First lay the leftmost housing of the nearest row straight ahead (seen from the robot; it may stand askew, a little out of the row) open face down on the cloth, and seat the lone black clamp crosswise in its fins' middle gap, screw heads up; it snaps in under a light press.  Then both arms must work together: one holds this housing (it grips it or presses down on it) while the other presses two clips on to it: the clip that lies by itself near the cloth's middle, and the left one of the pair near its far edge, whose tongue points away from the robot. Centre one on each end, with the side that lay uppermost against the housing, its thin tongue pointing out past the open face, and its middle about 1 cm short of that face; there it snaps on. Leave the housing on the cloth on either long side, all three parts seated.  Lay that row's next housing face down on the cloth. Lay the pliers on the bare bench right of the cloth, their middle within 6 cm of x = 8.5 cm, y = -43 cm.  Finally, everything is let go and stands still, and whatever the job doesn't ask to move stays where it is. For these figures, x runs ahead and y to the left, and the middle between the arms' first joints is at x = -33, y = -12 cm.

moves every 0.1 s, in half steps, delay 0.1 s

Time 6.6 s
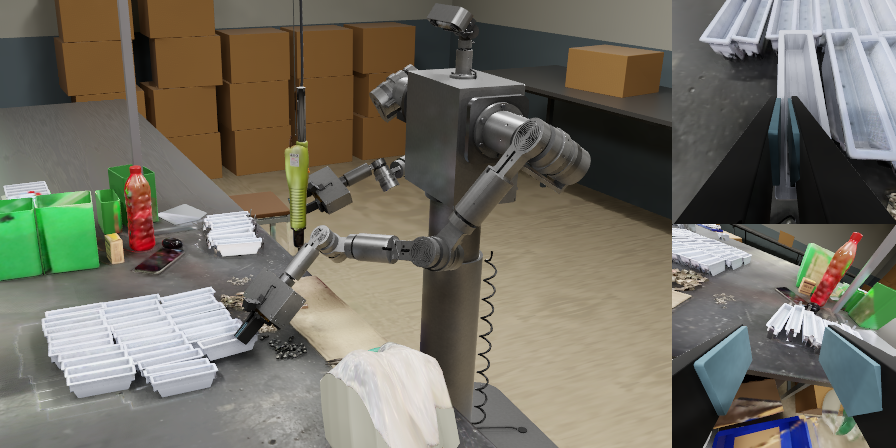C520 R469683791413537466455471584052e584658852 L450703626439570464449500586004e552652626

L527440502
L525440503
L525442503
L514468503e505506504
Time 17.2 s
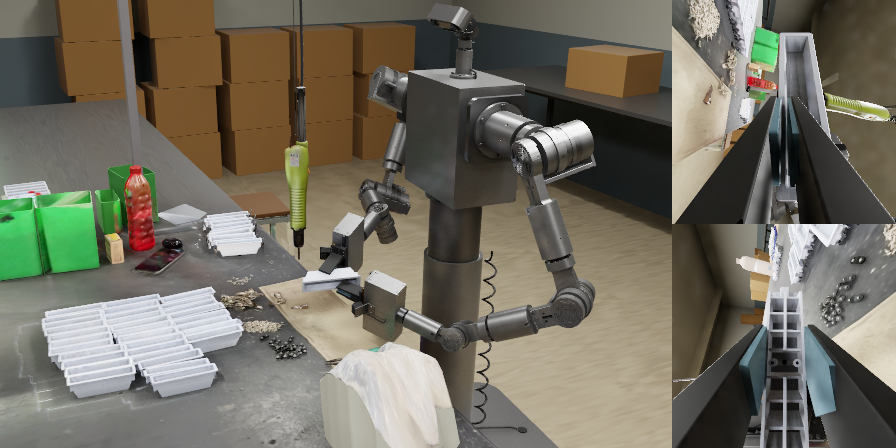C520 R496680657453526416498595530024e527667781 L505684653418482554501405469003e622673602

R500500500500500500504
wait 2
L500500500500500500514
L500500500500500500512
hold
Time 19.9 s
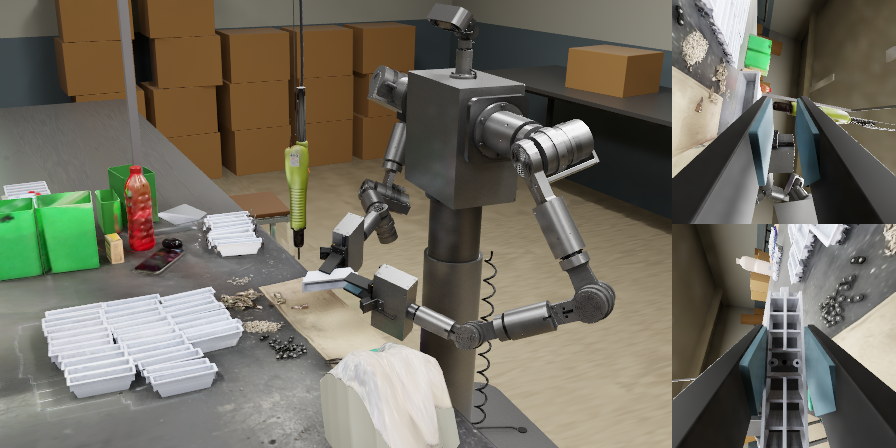C520 R496680657453526415498595530024e527667780 L509672635418482554501405469016e628664588

R509502486513490511500e485490488
R513504483514486514500e480486486
R514506480518484515500e474482484
R516510480521482518500e473478479
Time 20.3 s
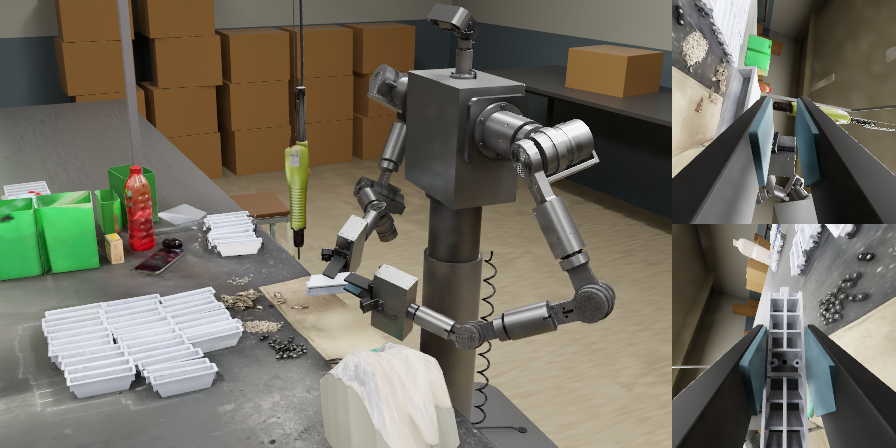C520 R498682654458531415486591540024e523665778 L509672635418482554501405469016e628664588

R518512481522480521500e471476481
R518516481525478524500e470472478
R519518484527476525500e468470477
R518520487527474525500e468468477
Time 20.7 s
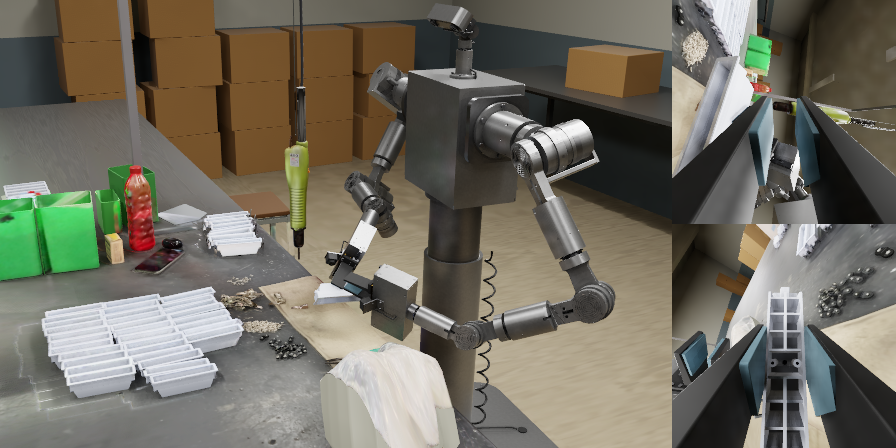C520 R502685650466541415464578552024e517659773 L509672635418482554501405469016e628664588

R515524493528472528500e467466479
R513530499530472528500e470464478
R509532503530470528500e472462479
R505532508530470528500e472462479
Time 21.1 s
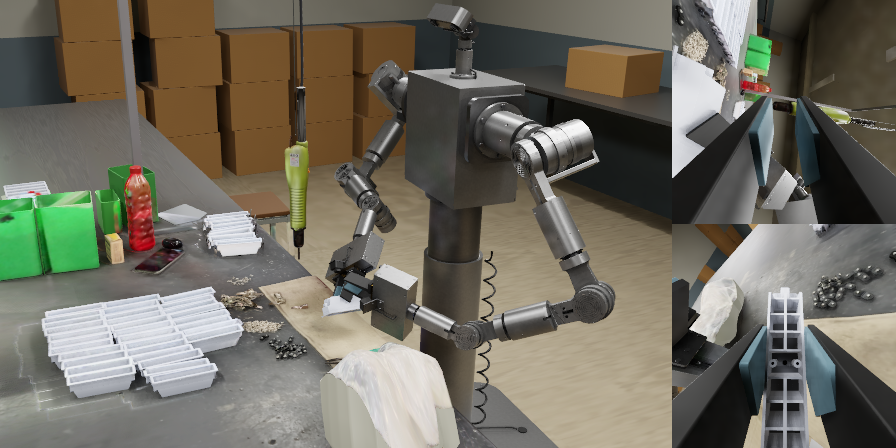C520 R505692649475554420438555556024e510652768 L509672635418482554501405469016e628664588

R502530511530472528500e476460478
R499530515529472526500e478462479
R493530519528474523500e481464482
R490526522526476522500e482466485
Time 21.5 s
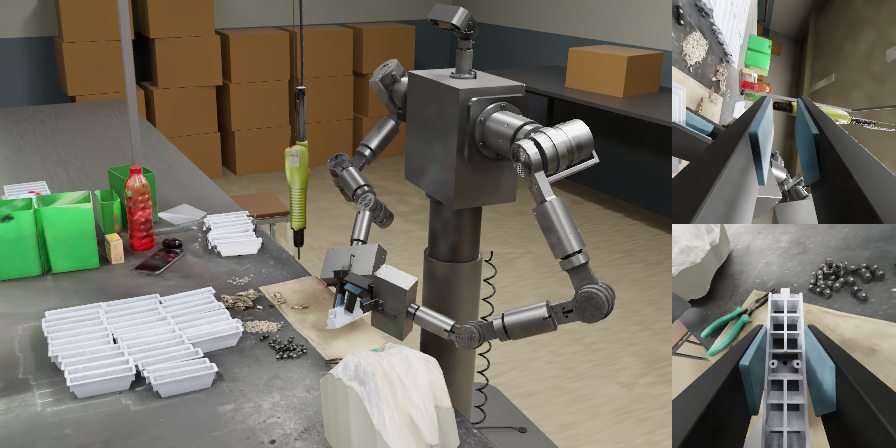C520 R506700652480567429417527549024e505643764 L509672635418482554501405469016e628664588

R490524522523478519500e486468486
R490522522520482516500e487472489
R490516520517484513500e491476490
R490512515515486510500e493480491
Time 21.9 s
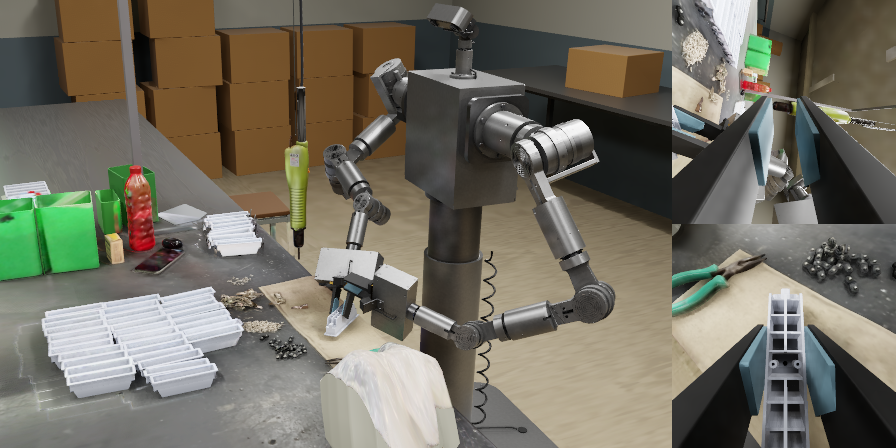C520 R503705657480576438408508538024e502637761 L509672635418482554501405469016e628664588

R492508510510490508500e496486492
R496504505505496504500e497492497
Re498496499
hold
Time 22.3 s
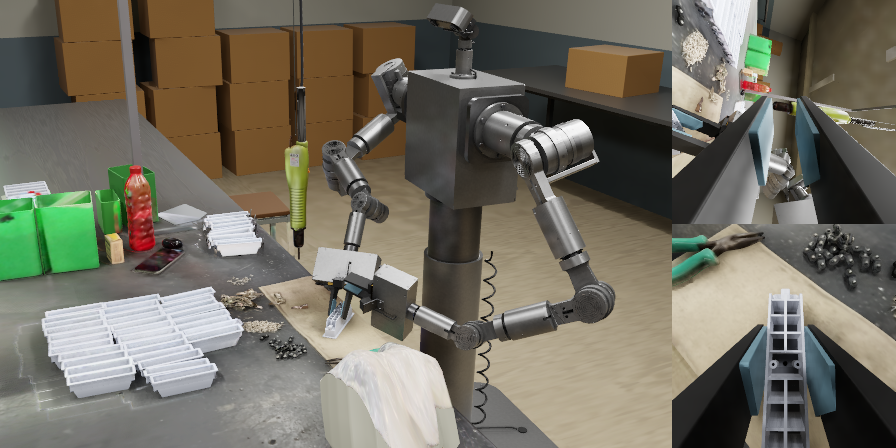C520 R502707659481579442406501533024e501634760 L509672635418482554501405469016e628664588

hold
hold
hold
R500502500 L500500500500500500517
R500504500 L500500500500500500517
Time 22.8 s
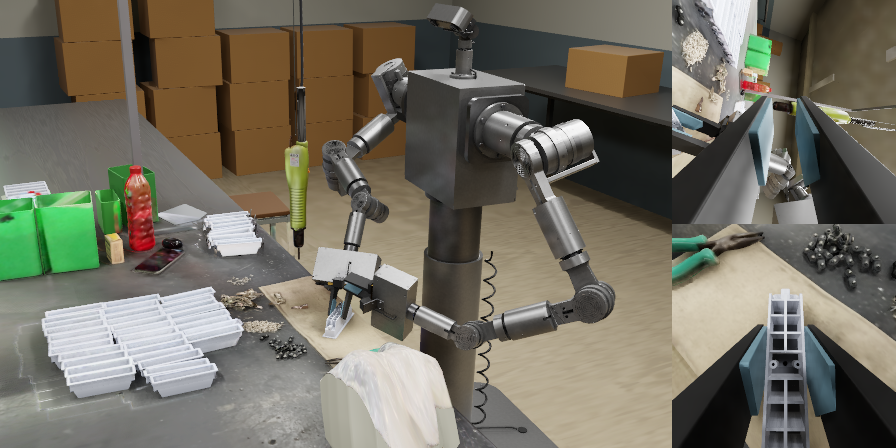C520 R502707659480579442406501533024e501634760 L509672635418482554501405469021e628664588

R502504501 L500500500500500500506
R500506500e511528510
R500504500e513532511
R504508501
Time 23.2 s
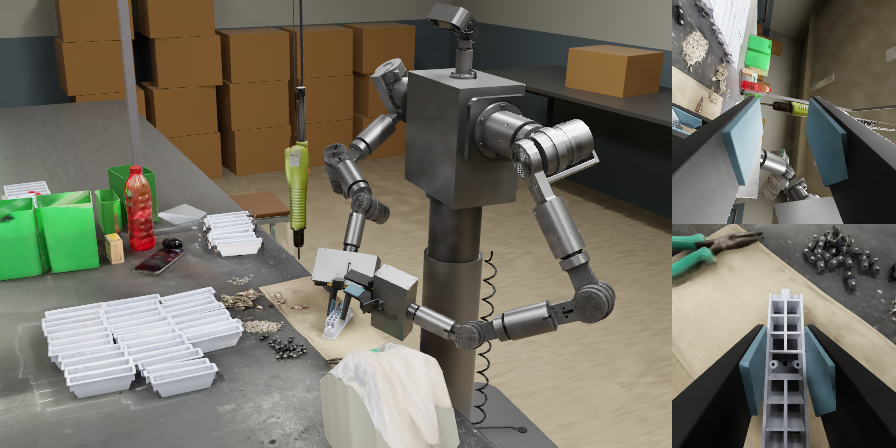C520 R502707659480579442405500533024e502637761 L509672635418482554501405469032e628664588

R500500500
R500500500
hold
hold
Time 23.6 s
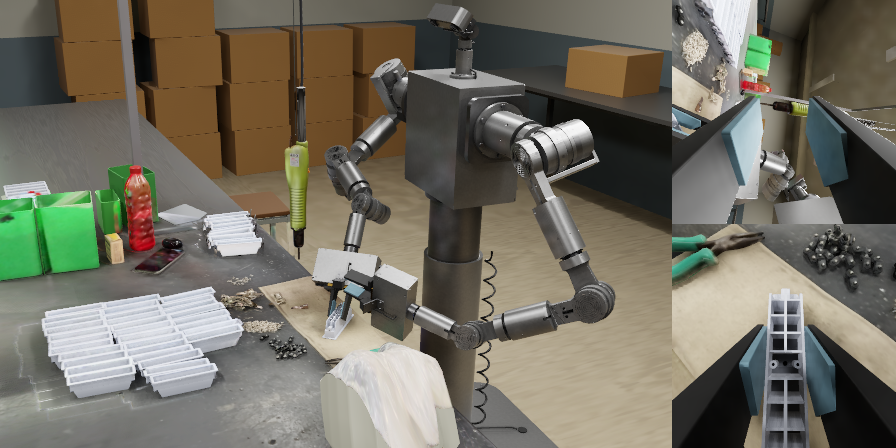C520 R502707658480579442406501533024e503638761 L509672635418482554501405469032e628664588

R500500500
R500498500
R500496500
hold
Re507512505
Re507512505
hold
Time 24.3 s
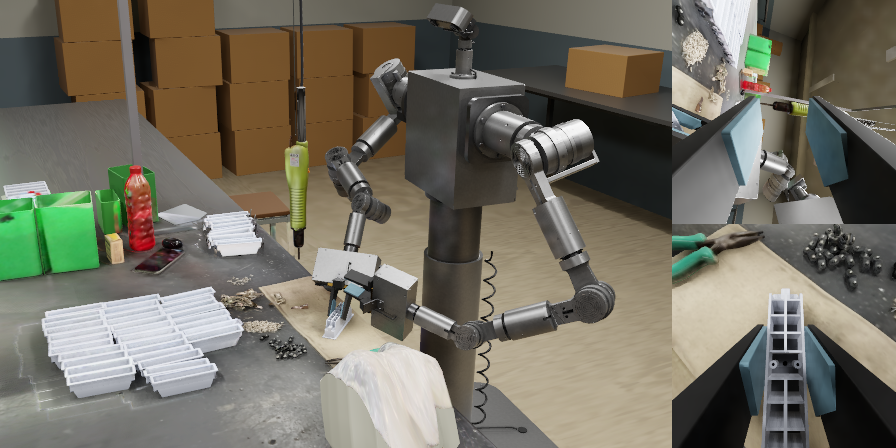C520 R502707659480579442406500533024e503639761 L509672635418482554501405469032e628664588

hold
hold
R500502500
R502504501
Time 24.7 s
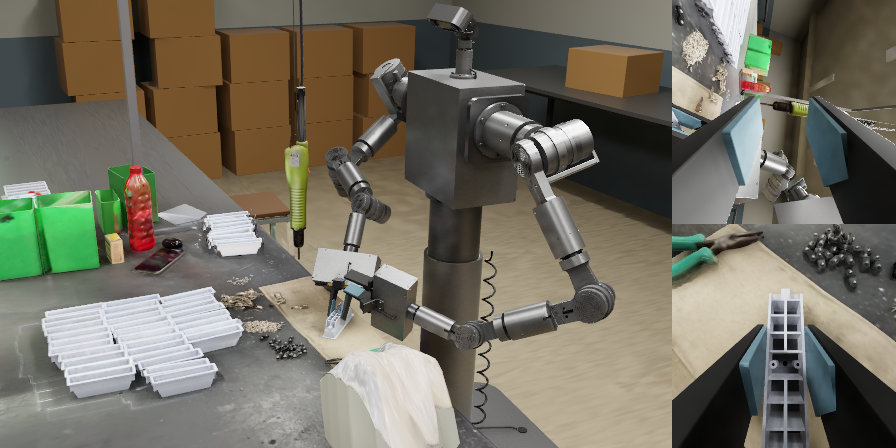C520 R502707659480579442406501533024e504639762 L509672635418482554501405469032e628664588

R499504502
R500504500
R500500500
R500500500
